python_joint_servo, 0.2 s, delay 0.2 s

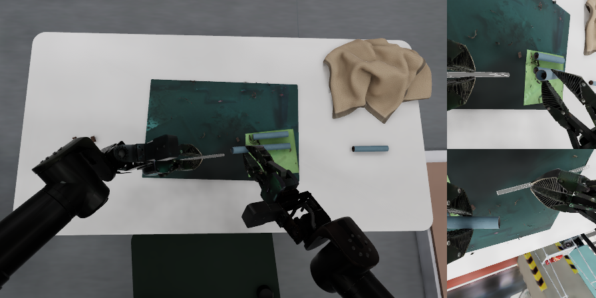R joints 11 -35 29 -100 34 10 6, 427 -152 85, 77 37 -52, 63 -29 72, 17. L joints -44 26 -77 -63 21 5 -38, 427 -17 46, 4 -70 -71, -100 -4 -1, 6. Camera 308 -34 850, 17 -7 -98, -10 -99 5
right.servo_j([0.184, -0.603, 0.507, -1.739, 0.593, 0.169, 0.097])
right.gripper.move(0.017)
left.servo_j([-0.765, 0.461, -1.350, -1.106, 0.367, 0.088, -0.662])
left.gripper.move(0.006)

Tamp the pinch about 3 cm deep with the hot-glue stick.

right.gripper.move(0.011)
left.servo_j([-0.738, 0.373, -1.348, -0.881, 0.347, -0.058, -0.684])
left.gripper.move(0.000)
